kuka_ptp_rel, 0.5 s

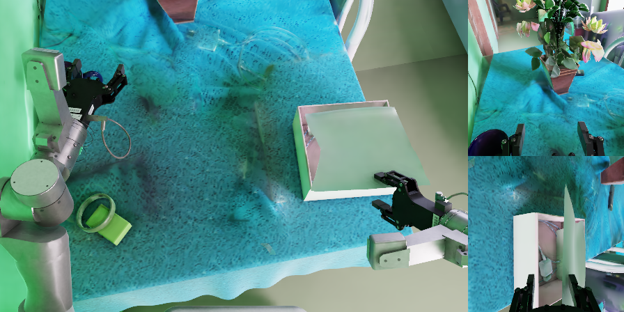R joints 105 104 -124 -131 -2 6 30, 380 -260 162, 62 39 -68, 72 6 69, 46. L joints -11 11 0 -117 -10 53 -3, 573 240 258, 96 -12 -26, -13 -99 -2, 70. Camera 155 -1 860, 39 0 -92, 0 -100 0

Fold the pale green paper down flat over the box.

R: PTP_REL {A1 -4.94, A2 -4.65, A3 -9.39, A4 4.64, A5 -4.91, A6 -0.79, A7 -14.80}
R: GRIP(47.4)
